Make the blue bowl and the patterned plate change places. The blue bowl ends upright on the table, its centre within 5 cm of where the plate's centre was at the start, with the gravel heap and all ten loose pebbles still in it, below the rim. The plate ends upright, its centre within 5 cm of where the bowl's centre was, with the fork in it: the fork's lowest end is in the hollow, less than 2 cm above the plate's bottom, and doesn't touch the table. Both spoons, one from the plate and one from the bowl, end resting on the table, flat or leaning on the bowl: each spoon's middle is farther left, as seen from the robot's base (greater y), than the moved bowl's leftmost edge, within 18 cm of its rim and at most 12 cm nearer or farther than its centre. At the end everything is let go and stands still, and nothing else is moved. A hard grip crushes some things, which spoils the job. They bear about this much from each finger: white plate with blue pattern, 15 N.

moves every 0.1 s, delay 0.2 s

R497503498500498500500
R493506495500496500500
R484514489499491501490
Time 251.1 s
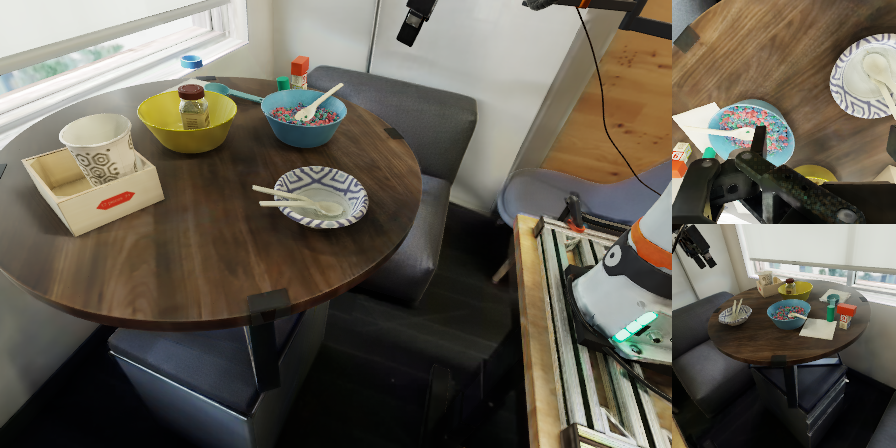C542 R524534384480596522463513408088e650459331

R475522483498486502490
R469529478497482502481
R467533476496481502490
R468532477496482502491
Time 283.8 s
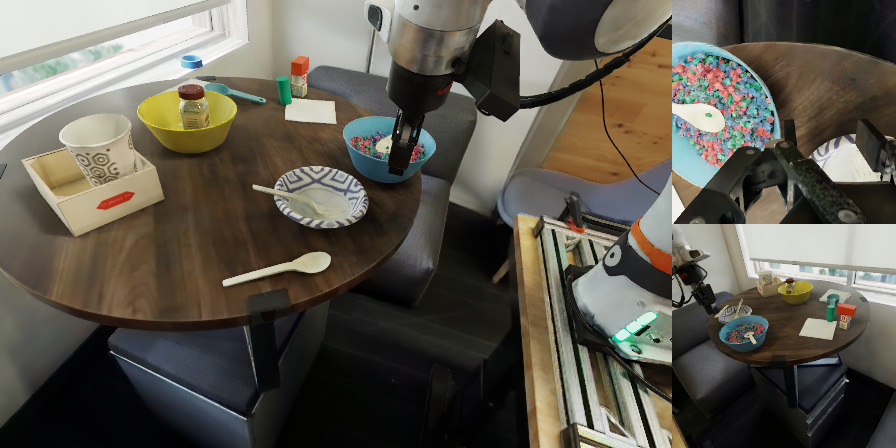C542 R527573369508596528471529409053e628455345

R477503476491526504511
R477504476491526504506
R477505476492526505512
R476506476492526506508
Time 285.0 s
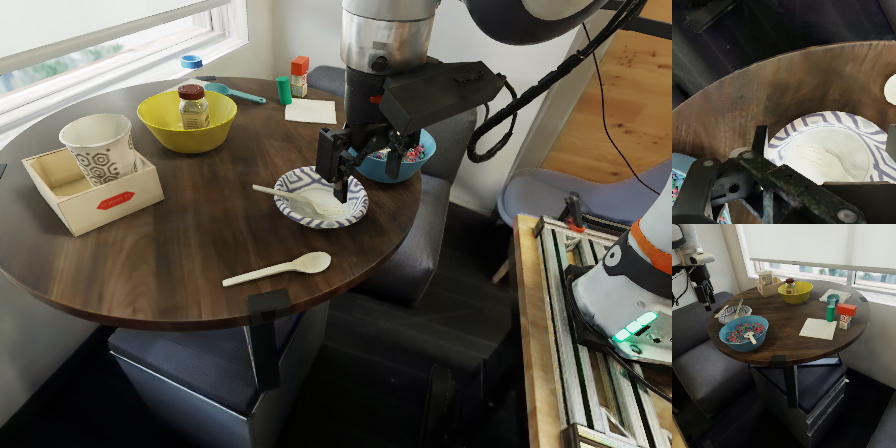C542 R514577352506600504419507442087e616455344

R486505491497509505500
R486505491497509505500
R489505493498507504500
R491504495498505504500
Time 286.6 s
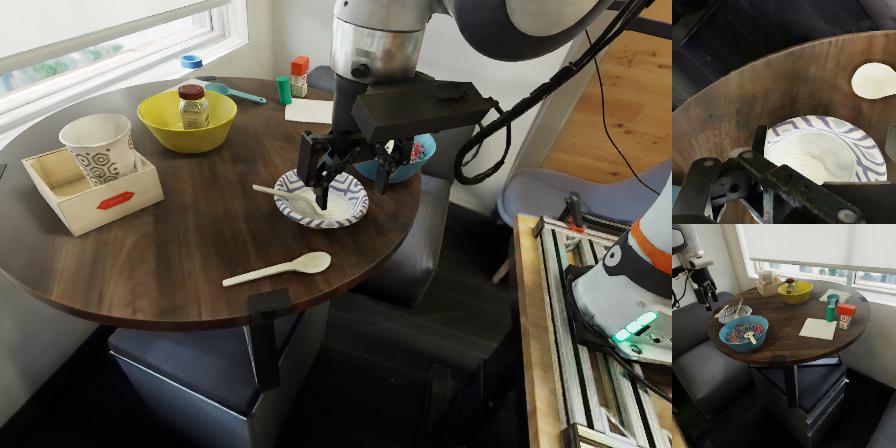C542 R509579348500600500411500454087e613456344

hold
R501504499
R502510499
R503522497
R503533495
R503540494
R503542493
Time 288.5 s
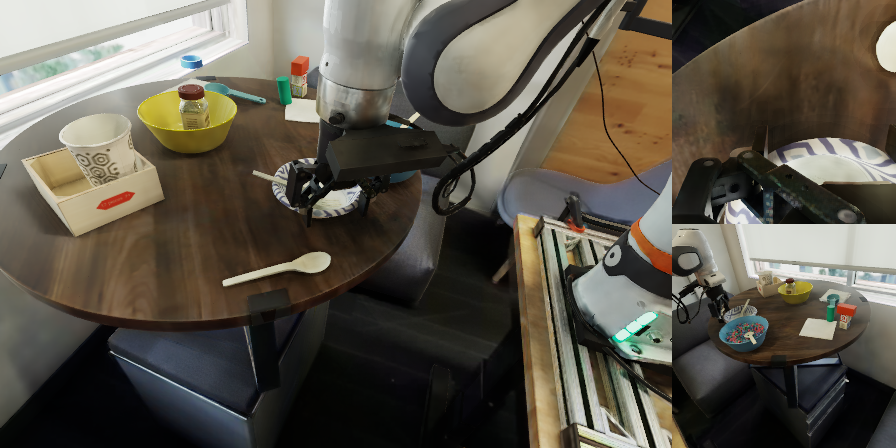C542 R504595357497600500407498463087e599459345

R472503543499510496500
R474503543499511496500
R476503544499512496500
R477503544499514496500
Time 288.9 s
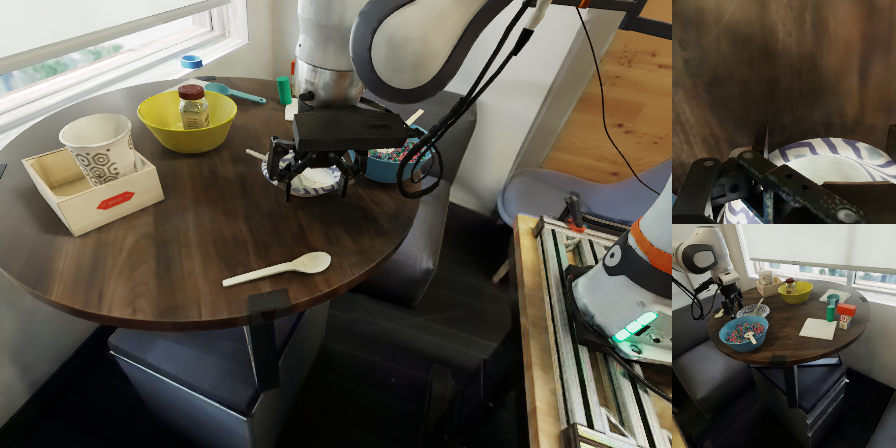C542 R496595370497600500403497474087e592462347

R480503545499514496500
R483503545499514496500
R486503546499514496500
R488503547498514496500
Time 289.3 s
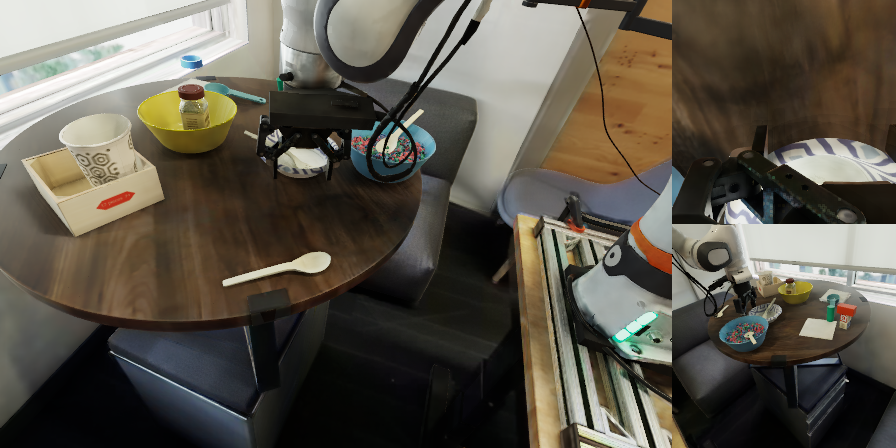C542 R490595383497600501401497488087e587465350

R491503545498512497500
R493503541498510497500
R495503533498508497500
R498503526498505496500
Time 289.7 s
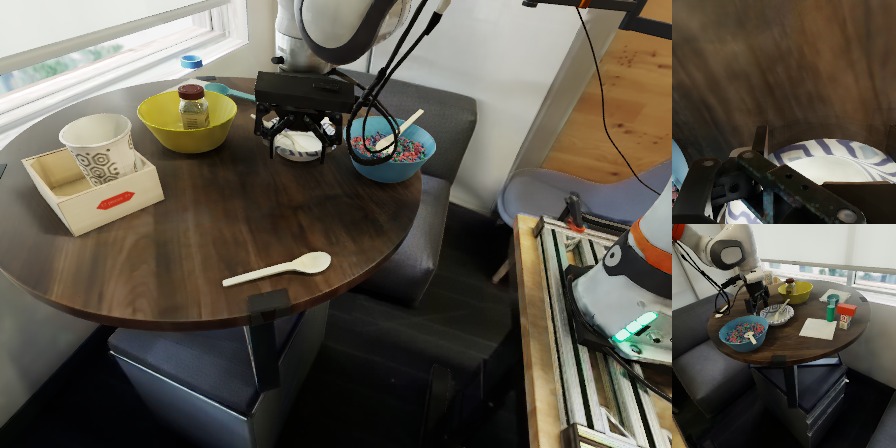C542 R487595397497600501400497502087e582468353

R499503521498503496500
R500502517498502497500
R500502515498502497500
R501502513498501497500
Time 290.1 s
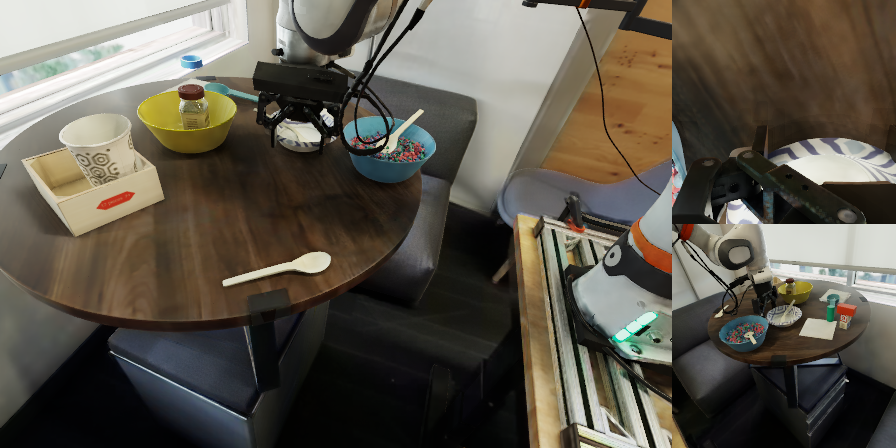C542 R487595405497600502400497508087e580470355

R501502511498501497500
R501502511498500497500
R501503511498500497500
R502503510497500497500
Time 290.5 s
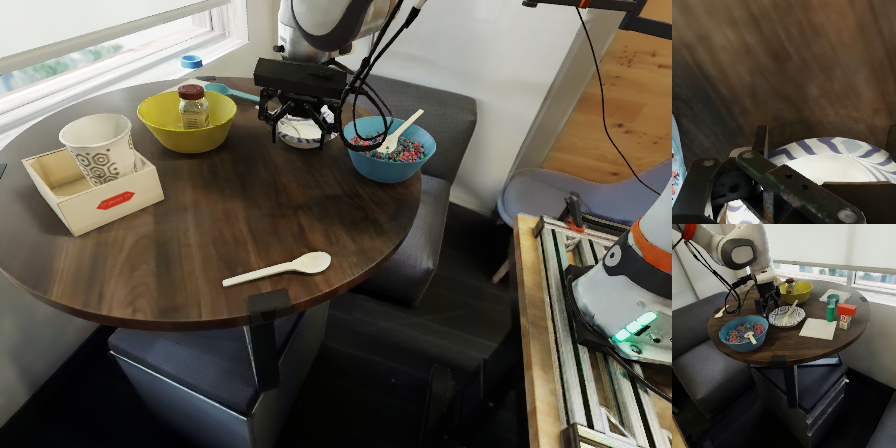C542 R487595408497600502401497510087e580471356

R501503508497499497500
R501502505497499497500
R500502503498498497500
R500502502498498497500
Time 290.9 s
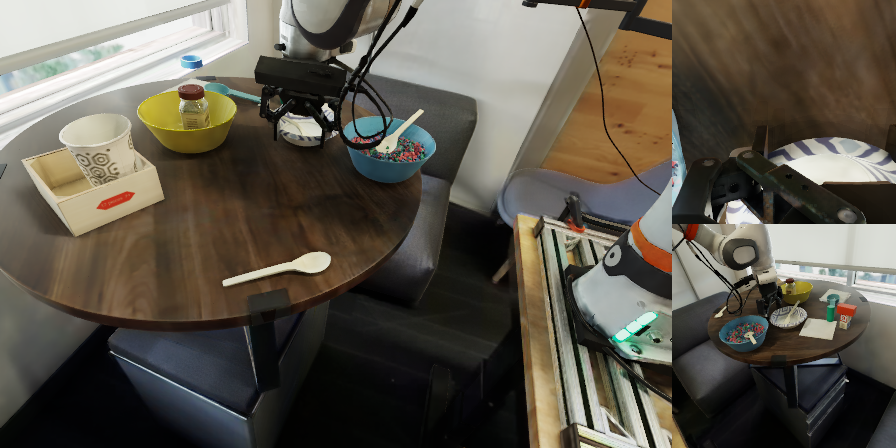C542 R487595410497600502401497512087e579471357

R501502502498498497500
R501502502498498497500
R500502502498498497500
R499502502498498498500
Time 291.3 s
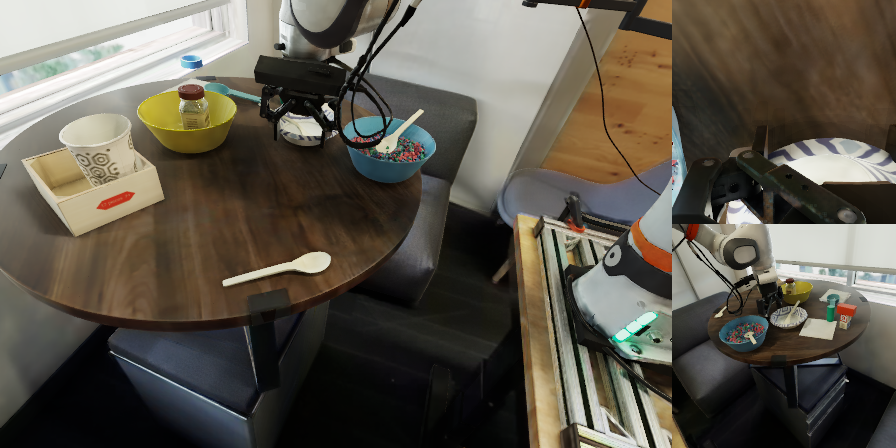C542 R488595411498600502401498512087e579471357

R499502501
hold
hold
hold
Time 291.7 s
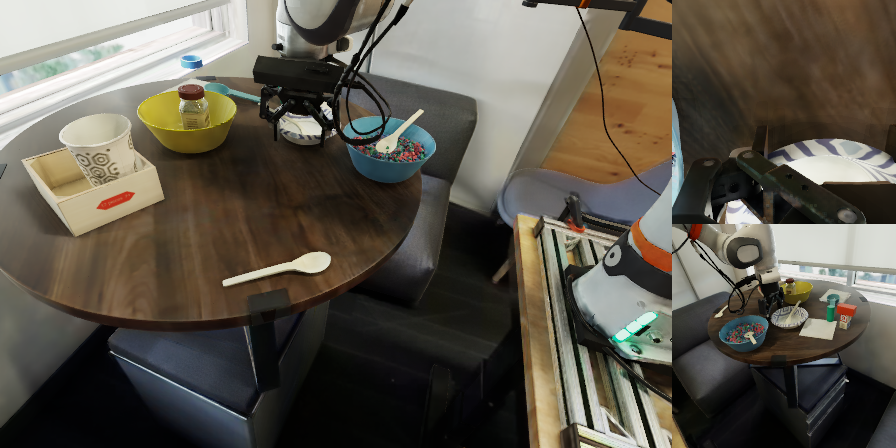C542 R488596412500600500401500511087e578473358

R500499498
hold
hold
hold
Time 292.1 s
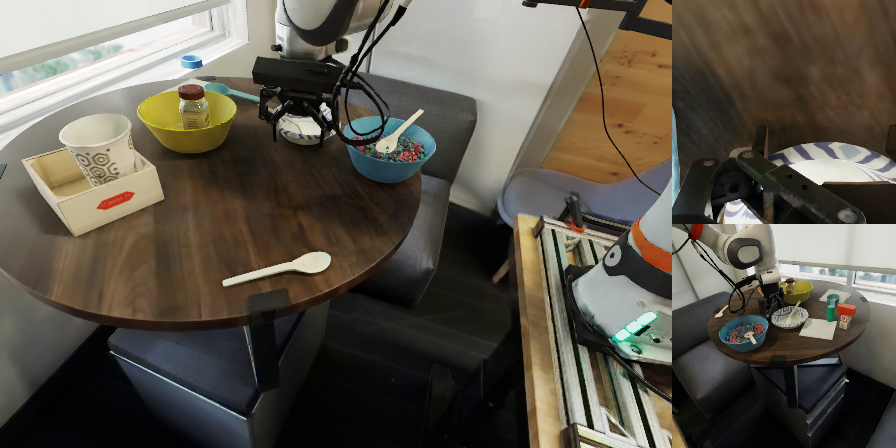C542 R487596411500600500401500510087e578473358

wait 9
R501493499
R501487498
R501471495
R500458492
R504450488501496499500
R509447484502491497500
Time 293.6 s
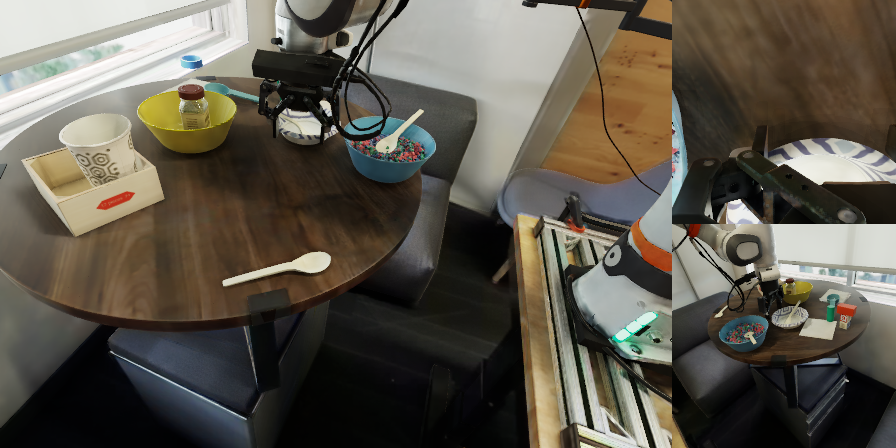C542 R487592411500600499401500510087e580471358

R516459483503484495494
R522473483503478494494
R526488484503475493491
R529498485504474492500
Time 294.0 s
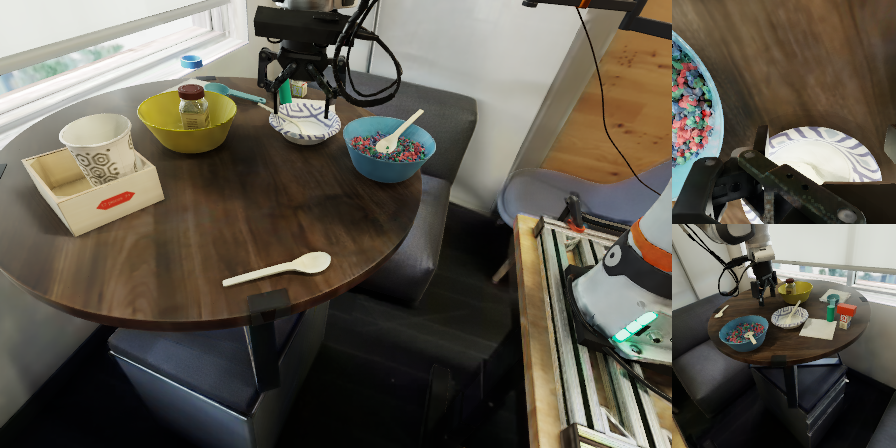C542 R489577406501600497400501500083e586466356

R530503486505473492492
R530504486505473493500
R530502485505473493492
R531501485505473493500
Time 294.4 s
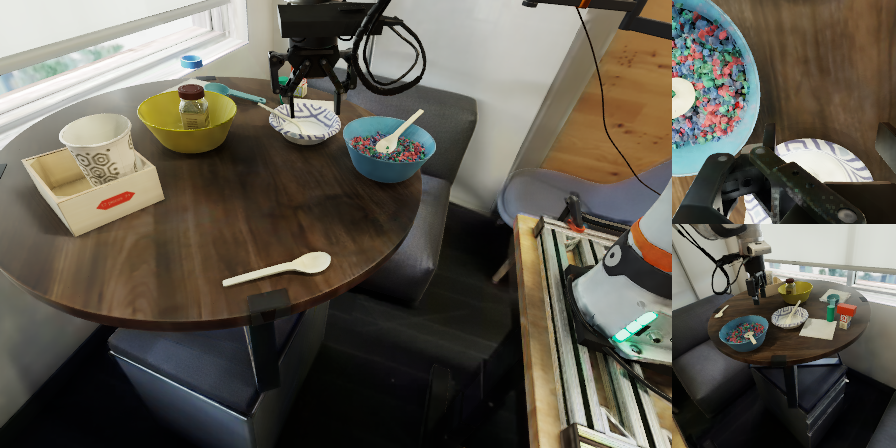C542 R495575401509600500404508475074e591464354

R531499486506472494492
R531499486506472494500
R531499486507472495492
R530499486507472495500
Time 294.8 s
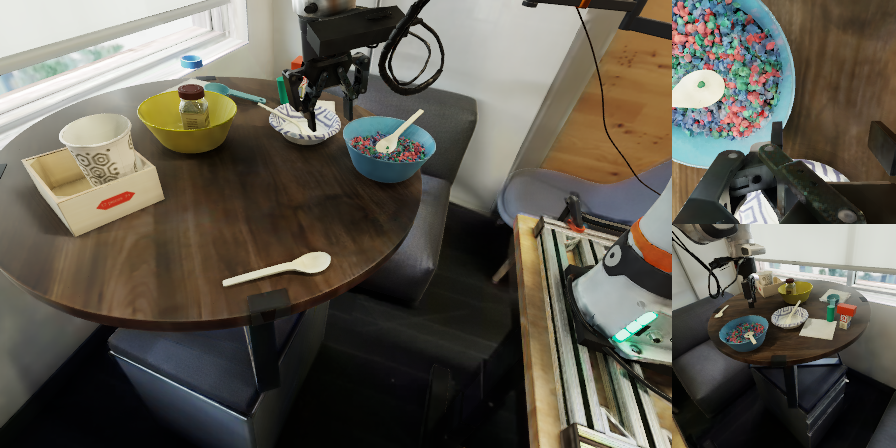C542 R503575397514599505415515450065e595461352

R529499486508472496492
R528499486508472497500
R526500486508472498492
R525500486508471499500
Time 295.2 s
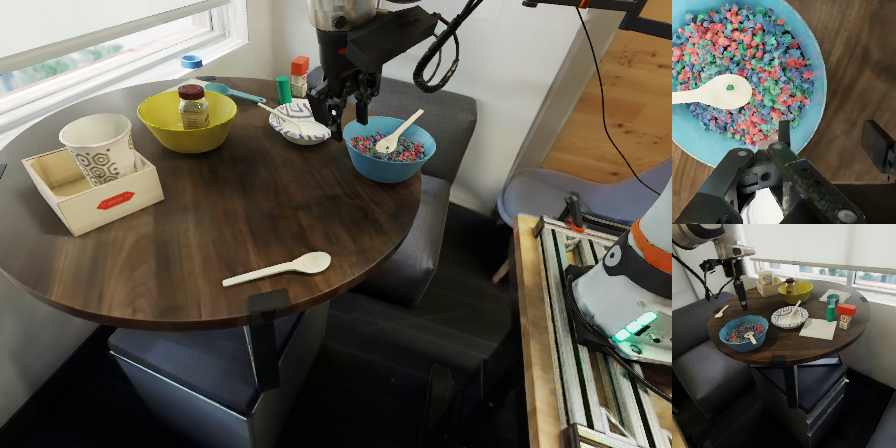C542 R511575392519597514432523430056e602459350

R523500486508471500492
R523500486508471501500
R522500485507471502492
R523499485507471502495
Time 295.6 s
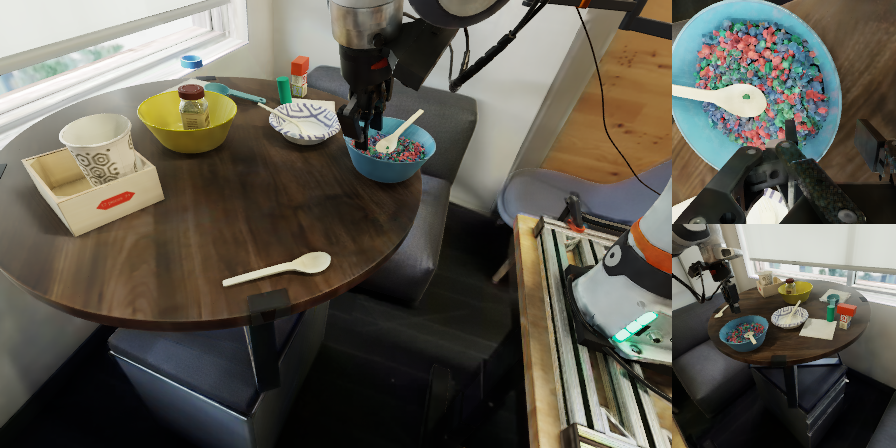C542 R519575388519595525455531416047e610456347

R522499485507471503492
R519498485507473503500
R515498487506478504500
R511498488505481504500
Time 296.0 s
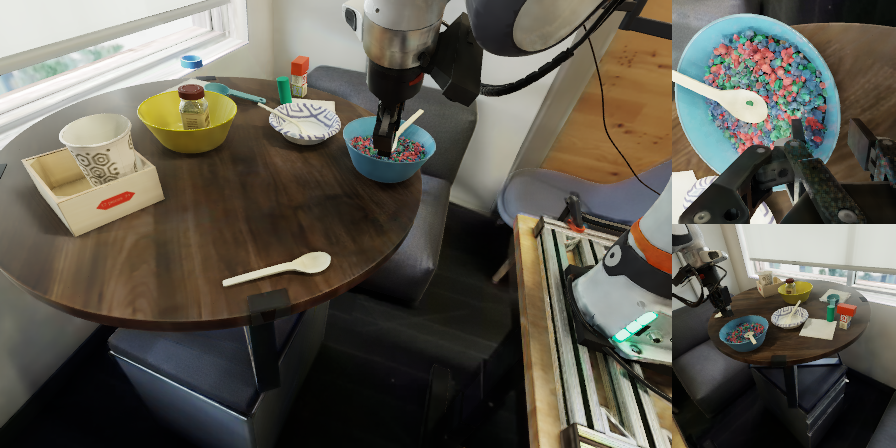C542 R526575384513593534479536409038e620455345

R508499490504483504500
R505499491503485504500
R504499492503486504500
R502499492503487504500
